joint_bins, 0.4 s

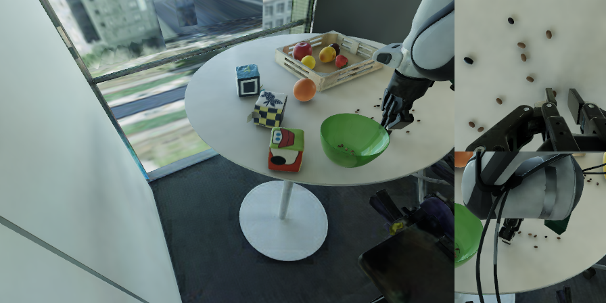R joints 3 17 -2 -148 2 164 -60, 436 2 23, -1 0 -100, -87 49 1, 22. Camera 115 517 471, 67 -15 -73, -32 -94 -10

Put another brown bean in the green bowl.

128 129 128 128 128 128 128 65
